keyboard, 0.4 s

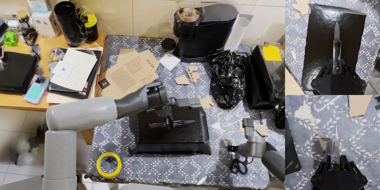R 449 1184 366, 5 96 26, 99 0 -17, 30. L 146 1034 438, 31 95 5, 13 0 -99, 20. Camera 1200, 2 87 48, 100 -2 0

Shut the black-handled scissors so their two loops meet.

R> r4 w4 i1 L> x20
